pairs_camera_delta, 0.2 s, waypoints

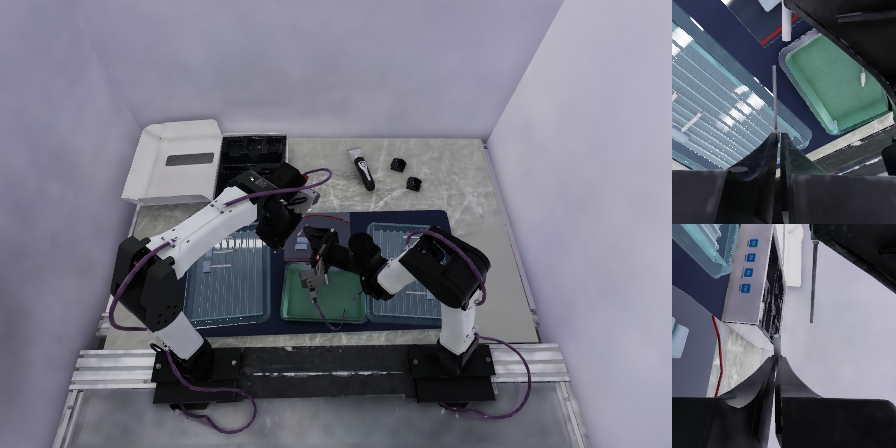R -76 21 970, -91 -29 31, -9 -59 -80, 4. L -140 52 912, 11 34 93, 81 52 -28, 4. Camera 965, 3 -52 -86

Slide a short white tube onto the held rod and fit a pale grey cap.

R: position x=-3 y=-12 z=-17 rotation rx=+2.7 ry=-2.5 rz=+1.6 grip=-4 | L: position x=+1 y=+1 z=+0 rotation rx=-0.7 ry=+0.1 rz=+0.2 grip=-4
